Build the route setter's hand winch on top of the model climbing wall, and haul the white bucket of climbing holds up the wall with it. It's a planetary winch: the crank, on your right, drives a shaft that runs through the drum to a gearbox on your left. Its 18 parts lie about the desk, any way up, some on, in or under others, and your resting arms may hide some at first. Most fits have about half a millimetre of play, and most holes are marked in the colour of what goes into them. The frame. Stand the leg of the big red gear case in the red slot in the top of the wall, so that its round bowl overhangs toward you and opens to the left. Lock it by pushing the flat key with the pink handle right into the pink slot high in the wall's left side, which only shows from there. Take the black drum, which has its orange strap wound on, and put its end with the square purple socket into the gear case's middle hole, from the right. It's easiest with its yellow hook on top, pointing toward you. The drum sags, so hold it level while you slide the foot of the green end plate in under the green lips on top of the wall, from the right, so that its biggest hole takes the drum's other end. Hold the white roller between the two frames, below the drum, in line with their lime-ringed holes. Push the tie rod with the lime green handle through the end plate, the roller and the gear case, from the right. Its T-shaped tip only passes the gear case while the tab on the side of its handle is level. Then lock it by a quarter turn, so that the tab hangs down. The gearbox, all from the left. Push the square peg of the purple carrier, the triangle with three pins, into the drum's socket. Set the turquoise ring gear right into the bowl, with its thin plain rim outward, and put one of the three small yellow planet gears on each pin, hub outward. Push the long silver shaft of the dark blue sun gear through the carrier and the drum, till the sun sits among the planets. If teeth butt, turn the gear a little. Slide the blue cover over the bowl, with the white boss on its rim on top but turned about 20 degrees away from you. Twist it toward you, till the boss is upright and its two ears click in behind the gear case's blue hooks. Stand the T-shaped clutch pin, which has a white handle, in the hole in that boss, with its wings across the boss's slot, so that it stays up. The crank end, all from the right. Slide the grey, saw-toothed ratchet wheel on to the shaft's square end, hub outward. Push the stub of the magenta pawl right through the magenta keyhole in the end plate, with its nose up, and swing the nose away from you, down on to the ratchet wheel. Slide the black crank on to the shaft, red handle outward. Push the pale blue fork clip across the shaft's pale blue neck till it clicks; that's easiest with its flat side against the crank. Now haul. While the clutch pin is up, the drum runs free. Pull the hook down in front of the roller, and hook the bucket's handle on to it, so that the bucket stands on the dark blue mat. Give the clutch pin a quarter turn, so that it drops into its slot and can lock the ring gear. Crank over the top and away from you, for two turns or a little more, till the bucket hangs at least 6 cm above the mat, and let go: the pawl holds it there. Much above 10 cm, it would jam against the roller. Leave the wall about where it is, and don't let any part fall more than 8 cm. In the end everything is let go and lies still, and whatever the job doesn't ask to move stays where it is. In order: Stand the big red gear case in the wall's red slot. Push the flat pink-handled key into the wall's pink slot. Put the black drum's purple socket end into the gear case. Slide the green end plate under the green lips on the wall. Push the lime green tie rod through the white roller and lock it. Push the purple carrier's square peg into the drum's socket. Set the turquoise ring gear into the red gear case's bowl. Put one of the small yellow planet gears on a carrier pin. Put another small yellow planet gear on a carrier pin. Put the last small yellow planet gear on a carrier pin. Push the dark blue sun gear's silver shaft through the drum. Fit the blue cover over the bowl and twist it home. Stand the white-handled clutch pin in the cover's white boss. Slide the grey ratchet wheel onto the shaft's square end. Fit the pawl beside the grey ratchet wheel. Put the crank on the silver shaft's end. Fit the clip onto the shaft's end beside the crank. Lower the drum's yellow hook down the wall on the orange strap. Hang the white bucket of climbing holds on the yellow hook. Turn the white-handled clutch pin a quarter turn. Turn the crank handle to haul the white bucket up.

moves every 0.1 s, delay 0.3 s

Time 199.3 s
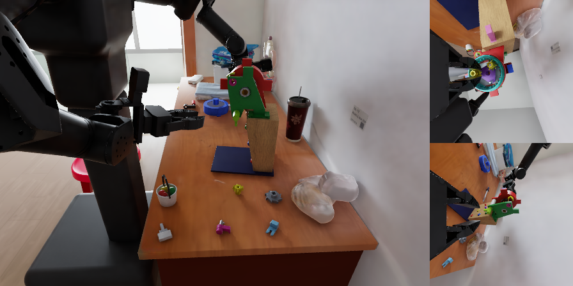C531 R489578412582522554555500416034e430516314 L520570468487498401472404506017e470512544

L499500499499500491500
L499500499500500496500
L500500499500500502500
L500501500501500508500
L501502501502500511500
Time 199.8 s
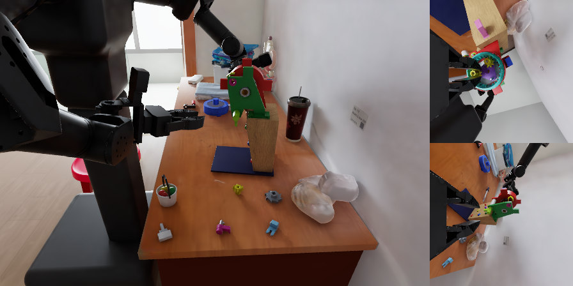C531 R489578412582522554555500416034e430516314 L519569467487498401456410507017e468513546

L501502502502500507500
L501501502
hold
hold
hold
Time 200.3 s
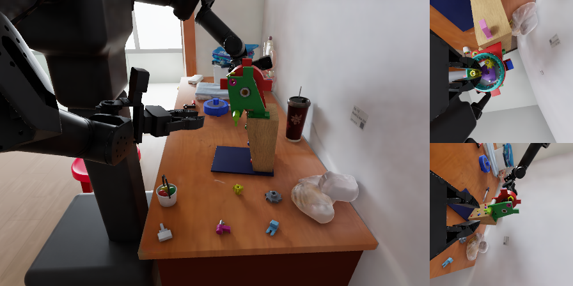C531 R489578412582522554555500416034e430516314 L519569466487498401467406506017e469512544

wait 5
L500501499500500505500
L501501498501500510500
L500501497501500508500
L500501499501500504500
L500501499500500498500
L499500498499500493500
L499499498498500488500
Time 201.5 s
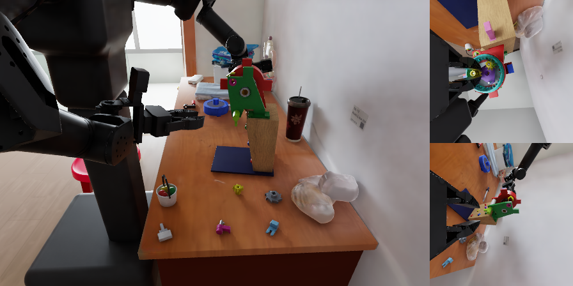C531 R489578412582522554555500416034e430516314 L519570466487498401476403505017e470512543

L498499499498500486500
L498499498498500488500
L499499498498500491500
L499499498499500497500
L500500499500500501500
